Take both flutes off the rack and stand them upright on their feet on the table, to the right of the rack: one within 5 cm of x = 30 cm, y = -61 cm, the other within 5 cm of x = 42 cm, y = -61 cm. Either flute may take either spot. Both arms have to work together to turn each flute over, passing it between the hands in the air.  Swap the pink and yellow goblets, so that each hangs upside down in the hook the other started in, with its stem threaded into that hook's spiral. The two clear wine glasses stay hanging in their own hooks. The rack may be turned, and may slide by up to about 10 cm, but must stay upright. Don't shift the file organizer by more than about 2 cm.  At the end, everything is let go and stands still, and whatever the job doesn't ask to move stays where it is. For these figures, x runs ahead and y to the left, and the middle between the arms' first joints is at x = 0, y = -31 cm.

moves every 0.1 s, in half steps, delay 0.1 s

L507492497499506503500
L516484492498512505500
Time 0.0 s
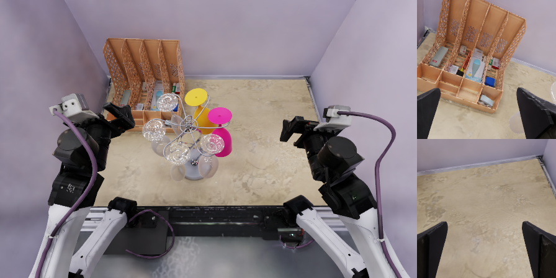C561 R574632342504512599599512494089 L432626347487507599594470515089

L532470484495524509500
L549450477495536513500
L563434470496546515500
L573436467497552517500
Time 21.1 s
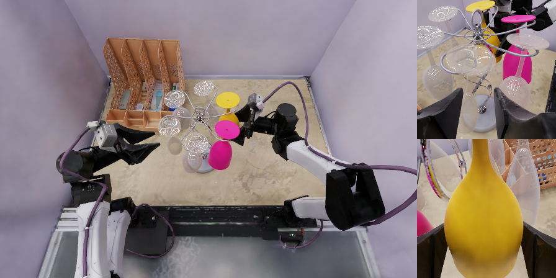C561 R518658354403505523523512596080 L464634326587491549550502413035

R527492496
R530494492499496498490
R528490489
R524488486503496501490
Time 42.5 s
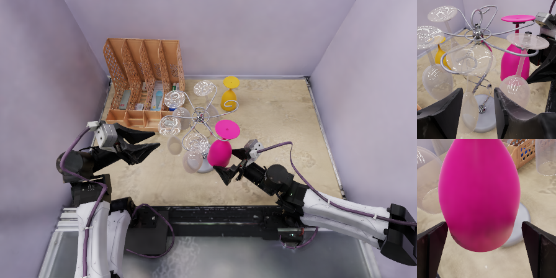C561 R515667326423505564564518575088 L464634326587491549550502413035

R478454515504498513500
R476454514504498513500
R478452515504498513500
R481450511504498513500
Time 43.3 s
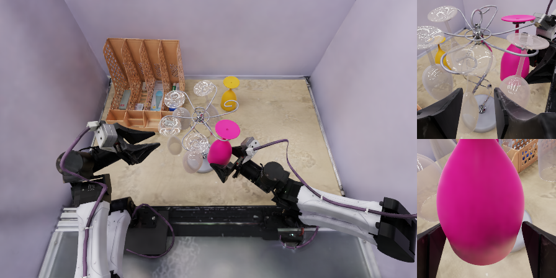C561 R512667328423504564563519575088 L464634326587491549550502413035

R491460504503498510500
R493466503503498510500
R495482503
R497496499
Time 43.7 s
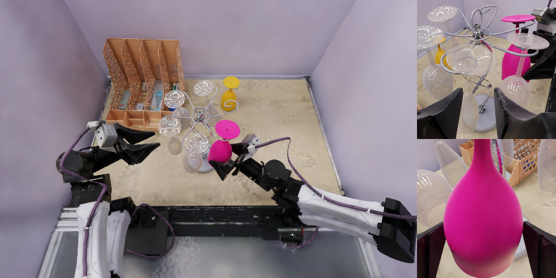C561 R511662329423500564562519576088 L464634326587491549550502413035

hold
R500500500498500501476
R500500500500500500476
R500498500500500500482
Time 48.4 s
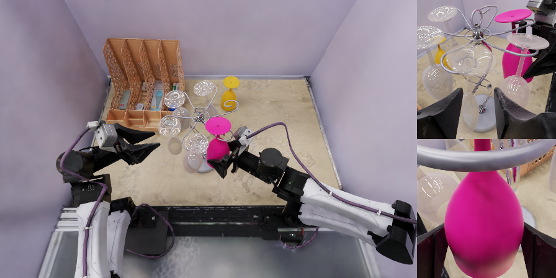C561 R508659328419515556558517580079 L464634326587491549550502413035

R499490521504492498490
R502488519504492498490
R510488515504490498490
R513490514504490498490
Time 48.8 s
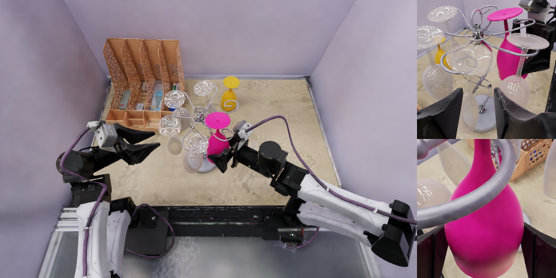C561 R509658332419516556558517579079 L464634326587491549550502413035

R518494509504490498490
R522498505503490496490
R524498500504490494490
R527494496505492496490
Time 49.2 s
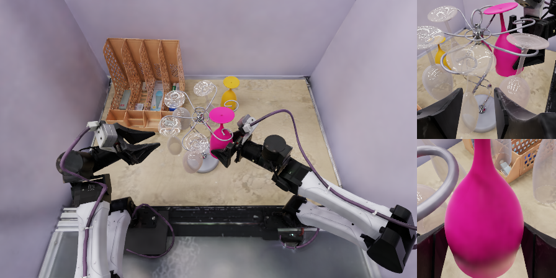C561 R512657336419515556558518580079 L464634326587491549550502413035

R529490491505492496490
R531490490505492497490
R531496485505492496490
R531498481503492496490
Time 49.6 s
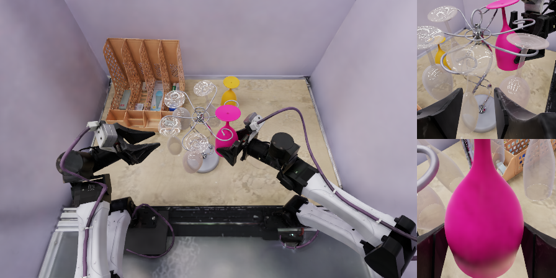C561 R516655337419514556558517580079 L464634326587491549550502413035

R528506471502492495490
R527512465502492495490
R522520458501492493490
R519532456498494492490
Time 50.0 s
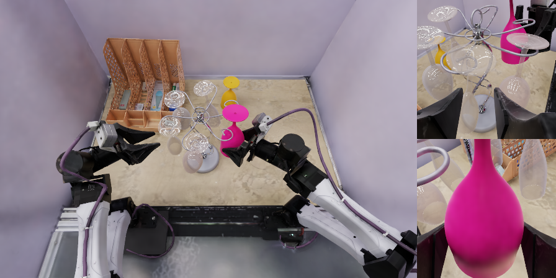C561 R521651334418511556557515581079 L464634326587491549550502413035

R513544467495494489490
R514554469492496488490
R511560472491496486490
R513560472492496488490
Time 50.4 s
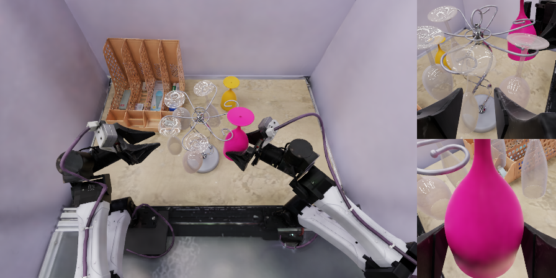C561 R523650330417510555556515582079 L464634326587491549550502413035

R511552472495498489490
R514550478495498489490
R512550479492500488490
R516552481492500488490
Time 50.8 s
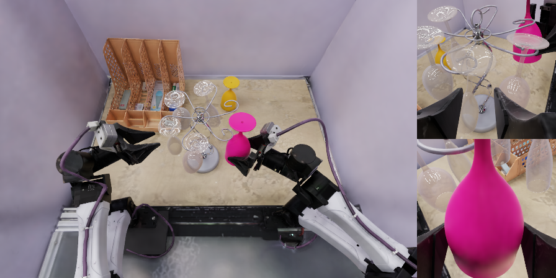C561 R524651327417510554555515582079 L464634326587491549550502413035

R511552486492500488490
R508550489493500490490
R504550494493500490490
R503548496495500489490
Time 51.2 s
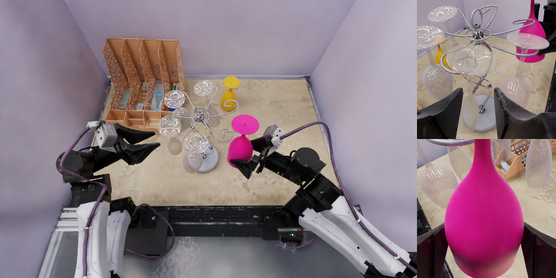C561 R526651325417509555556514582079 L464634326587491549550502413035

R503546496495498489490
R503546496495498489490
R503538496496498491490
R501522497497498495490
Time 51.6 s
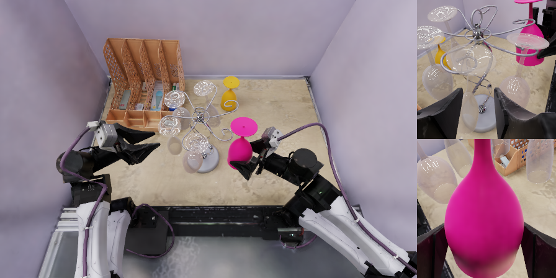C561 R526655325417513555556514582079 L464634326587491549550502413035

R499506498
hold
hold
hold
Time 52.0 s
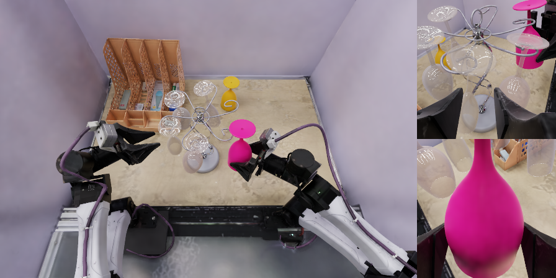C561 R526657325417515554556514582079 L464634326587491549550502413035

R513500485
R527502469500502500490
R535494472503498501490
R539480484504494505490
R525478526501486502490
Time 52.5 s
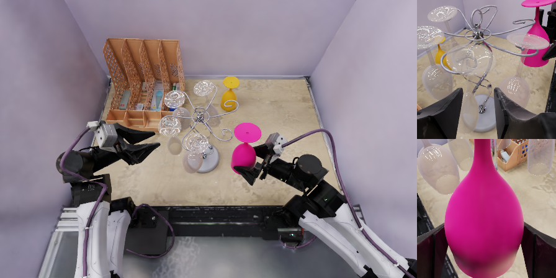C561 R530655321417511555556512582079 L464634326587491549550502413035

R510478553499478498490
R492462562502466499490
R481446534511464504490
R486432536520462508490
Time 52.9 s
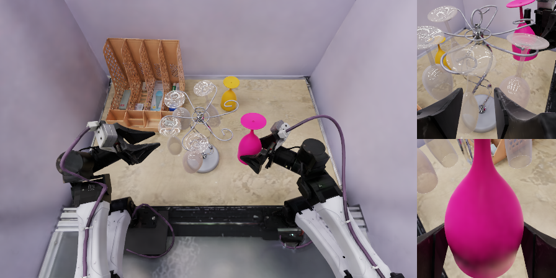C561 R535659332418519554557518580079 L464634326587491549550502413035

R498432543522464509490
R510434566522464509490
R506450555516472506490
R504466549514468507490
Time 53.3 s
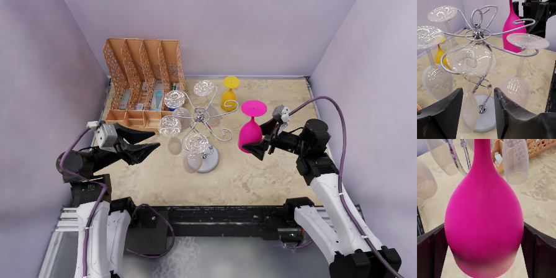C561 R536654342411515543546518587079 L464634326587491549550502413035

R505466547519468507490
R510462568521466508490
R509472556516474506490
R498484552517474503490
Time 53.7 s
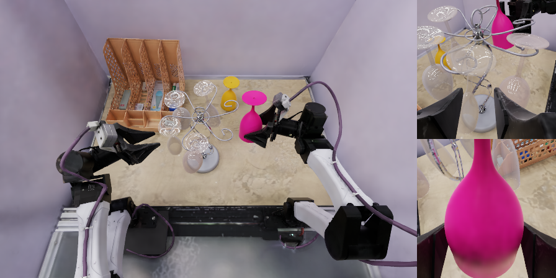C561 R538655352407513533535519592079 L464634326587491549550502413035

R486488549519472502490
R485492561519472502490
R487496551512478503490
R474490525512482501490
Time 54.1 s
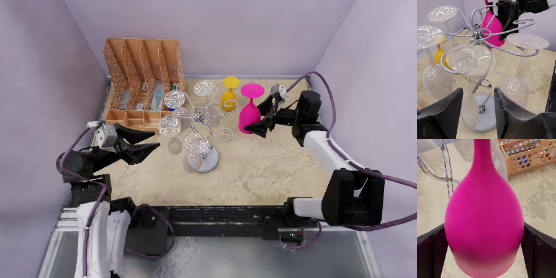C561 R538658361404511525526516595079 L464634326587491549550502413035

R462478505512482501490
R455470499513484500490
R460476504509486500490
R469482506506492499490
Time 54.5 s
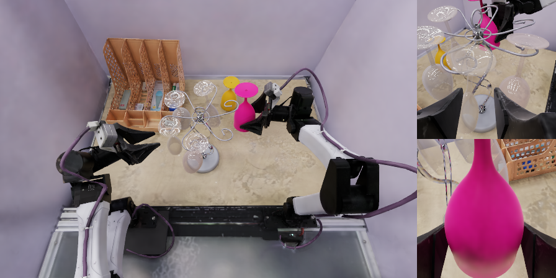C561 R533658363402510518519512597079 L464634326587491549550502413035

R475484508504494498490
R478484506
R478482506
R478486506501498497490
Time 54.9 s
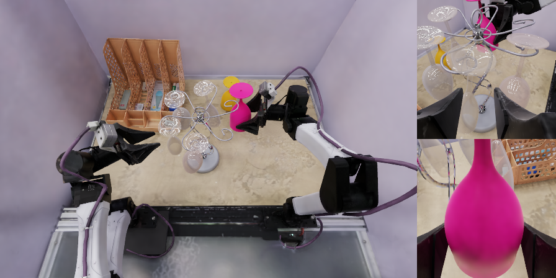C561 R529657362402511515516510598079 L464634326587491549550502413035

R481486507
R486484509
R493488508
R497490508
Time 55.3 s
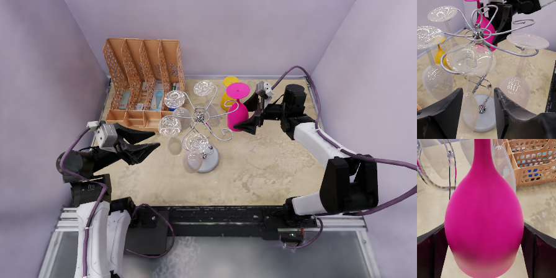C561 R527656362402511514515509598079 L464634326587491549550502413035

R496492506
R496490506
R496492506
R496496502
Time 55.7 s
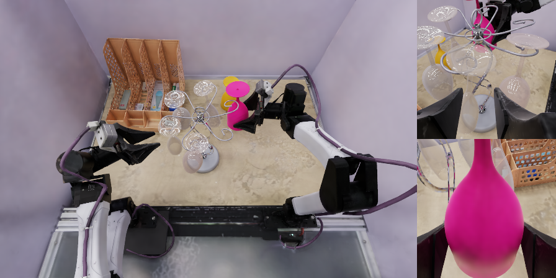C561 R527655363402511514516509598079 L464634326587491549550502413035

hold
hold
hold
hold
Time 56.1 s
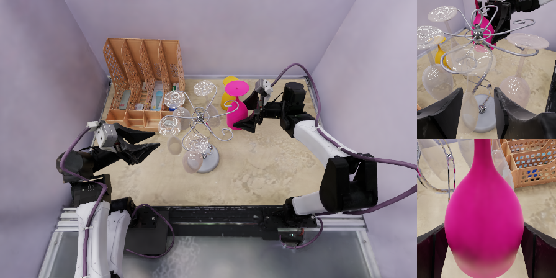C561 R526655363402512514515510598079 L464634326587491549550502413035

hold
R494498501502500499490
R487498500504500500490
R474496501506500499490
R466494503510502497490
R463492506507502497490
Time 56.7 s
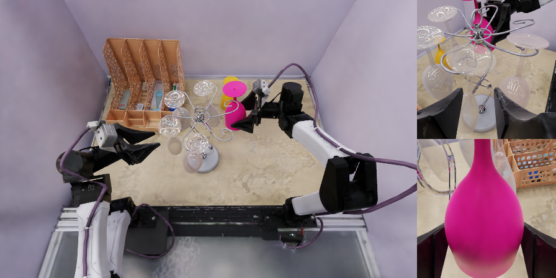C561 R524655362402512513514508599079 L464634326587491549550502413035

R465488510507502497490
R469484510507502497490
R472486502505502497490
R476492492
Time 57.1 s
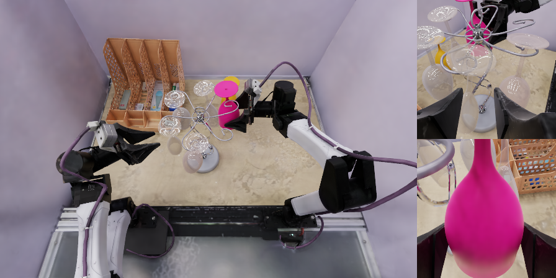C561 R518654363402514513514505599079 L464634326587491549550502413035

R481496487503502496490
R483496484
R485496478
R488494475505504497490
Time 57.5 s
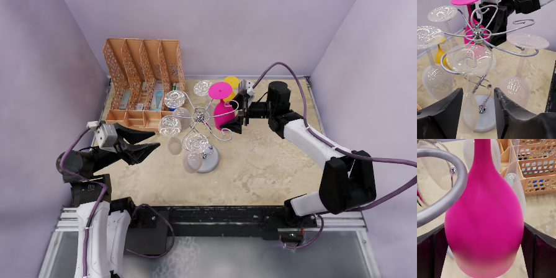C561 R514655361402516512513505599079 L464634326587491549550502413035

R490496469506504499490
R496502464506504499490
R500508462
R509506467504506500490
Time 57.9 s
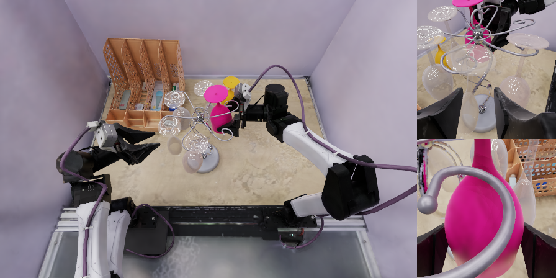C561 R511654357402517513513503599079 L464634326587491549550502413035

R517502470504506500490
R521500470505504502490
R522500472
R525506473500502504490
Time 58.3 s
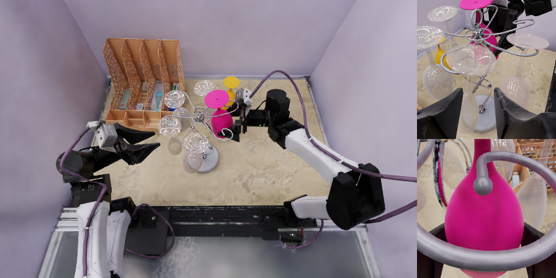C561 R512655353403517514515502599079 L464634326587491549550502413035

R525506473
R529506477498502505490
R529502482498500505490
R527500483496498506490
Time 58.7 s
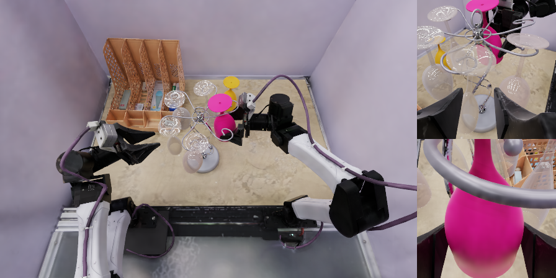C561 R515656351403517516516503599079 L464634326587491549550502413035

R525502483496498506490
R524504480495496507490
R522504476496496506490
R520500477497496508490
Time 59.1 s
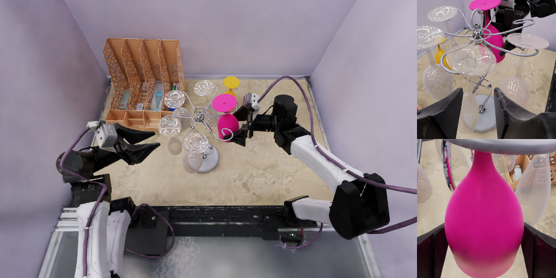C561 R518657351403516516517505598079 L464634326587491549550502413035

R520498477497496508490
R519498480497496508490
R520498482499496507490
R519500484498496505490
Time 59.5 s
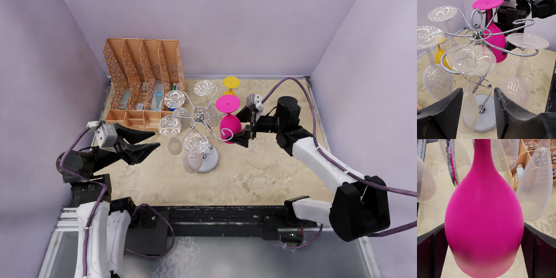C561 R520657350402515515516507598079 L464634326587491549550502413035

R520500486498496505490
R516500488496496506490
R517500490496498506490
R517502494496498506490
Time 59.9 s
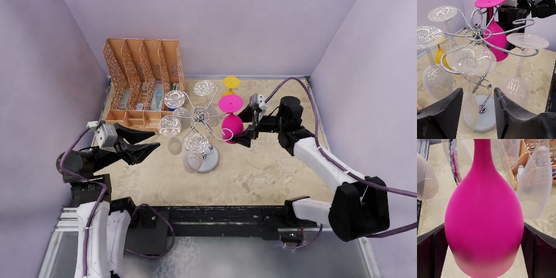C561 R521656349402513514515508599079 L464634326587491549550502413035

R516504497495498504490
R513508498495498504490
R511508499493498503490
R507508501493496503490
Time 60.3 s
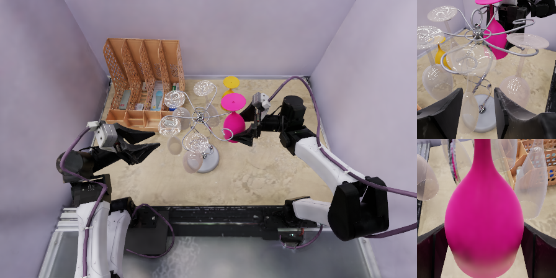C561 R523656350402512514515509598079 L464634326587491549550502413035

R508506503493498503490
R506502504495496504490
R503494507497496504490
R501490506498496505490
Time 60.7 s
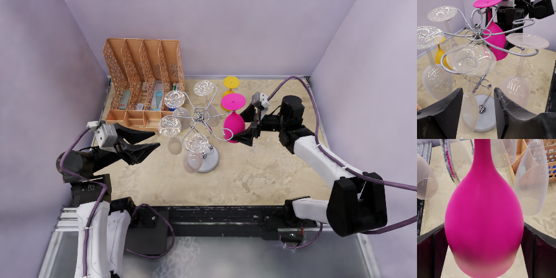C561 R523658351402512513515513598079 L464634326587491549550502413035

R497488508498496505490
R495486507498494505490
R492486506500494504490
R489486505500494504490
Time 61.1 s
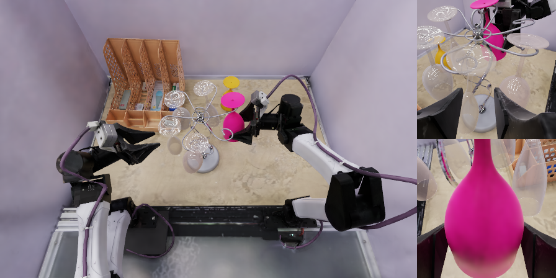C561 R522658352401512512514515598079 L464634326587491549550502413035

R486488502500494504490
R481490498499494503490
R480492494501494502490
R484496494
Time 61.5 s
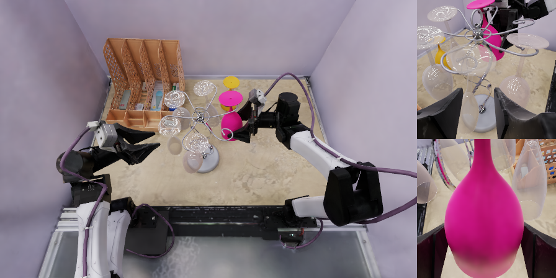C561 R520658353401512510512517598079 L464634326587491549550502413035

R487500495501498502490
R490502498
R493508499
R497514499499500503490
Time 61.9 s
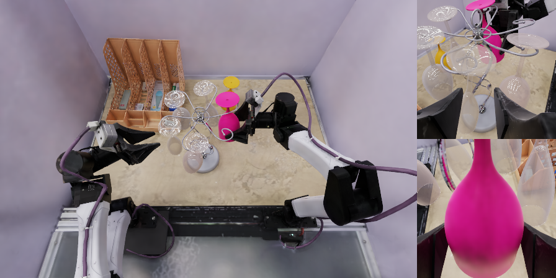C561 R518658352401511508510516598079 L464634326587491549550502413035

R499516498
R501518497
R501516493
R503516492494500501490
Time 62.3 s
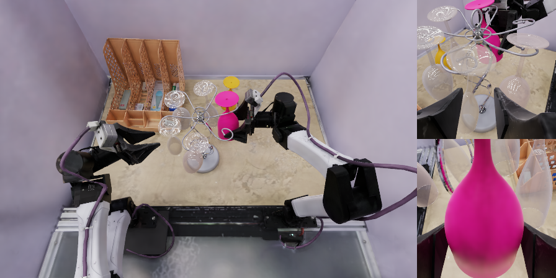C561 R518658353401510508510515598079 L464634326587491549550502413035

R503516492494500501490
R503518492494500501490
R503514492
R502508495
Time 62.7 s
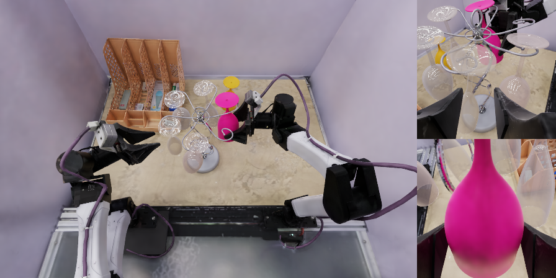C561 R518659352401510508510517598079 L464634326587491549550502413035

hold
hold
hold
R500500500500500500514
